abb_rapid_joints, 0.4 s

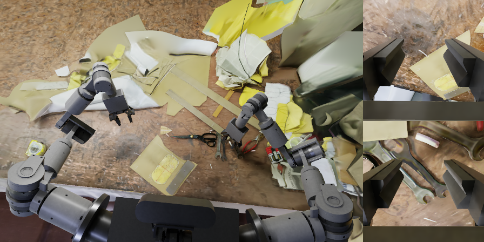R joints 144 -71 -117 -79 51 116 89, 415 -242 56, -7 4 -100, -65 -76 2, 46. L joints 32 75 -65 -92 -64 128 -90, 424 300 195, -15 -10 -98, 39 -92 3, 46. Camera -42 -5 1257, 42 2 -91, 10 -100 2
T_ROB_R: MoveAbsJ [144.1,-70.7,-117.0,-79.4,50.8,116.4,88.6], vmax, fine, tool0;
T_ROB_R: g_MoveTo 46.2;
T_ROB_L: MoveAbsJ [31.6,75.1,-65.3,-91.5,-64.4,128.4,-90.5], vmax, fine, tool0;
T_ROB_L: g_MoveTo 45.8;

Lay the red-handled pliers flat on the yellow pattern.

T_ROB_R: MoveAbsJ [137.8,-54.3,-112.0,-73.9,51.7,108.2,72.7], vmax, fine, tool0;
T_ROB_R: g_MoveTo 45.4;
T_ROB_L: MoveAbsJ [31.4,74.9,-65.4,-91.4,-64.5,128.4,-90.0], vmax, fine, tool0;
T_ROB_L: g_MoveTo 44.8;
